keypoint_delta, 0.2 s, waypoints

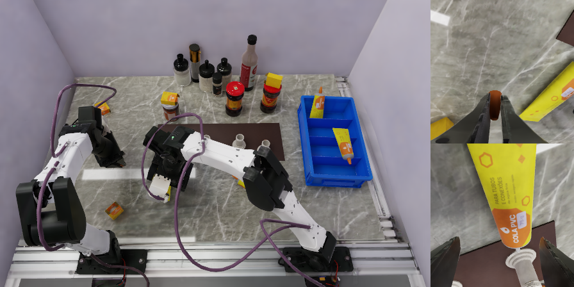R -146 894 445, -28 96 -7, -94 -26 24, 68. L -307 866 468, 10 94 33, 87 -24 43, 11. Camera 957, 0 85 53, 100 0 0

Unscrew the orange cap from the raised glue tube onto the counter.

R563480498451495476482482547 L503499498490505491510499501
